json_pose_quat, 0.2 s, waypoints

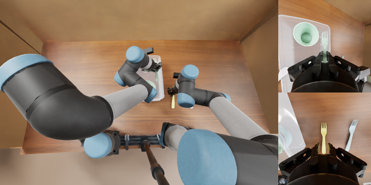R 283 -186 59, -12 1 -99, -13 -99 1, 33. L 436 -54 138, 17 -44 -88, 0 -90 44, 13. Camera 40 55 918, 30 0 -95, -2 -100 0
{"right": {"position": [0.283, -0.186, 0.059], "rotation": [0.001, -0.996, 0.064, 0.061], "gripper": 0.033}, "left": {"position": [0.436, -0.054, 0.138], "rotation": [0.227, 0.970, 0.019, 0.083], "gripper": 0.013}}

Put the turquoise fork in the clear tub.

{"right": {"rotation": [0.002, -0.996, 0.064, 0.060]}, "left": {"position": [0.438, -0.055, 0.103], "rotation": [0.227, 0.970, 0.023, 0.084], "gripper": 0.000}}
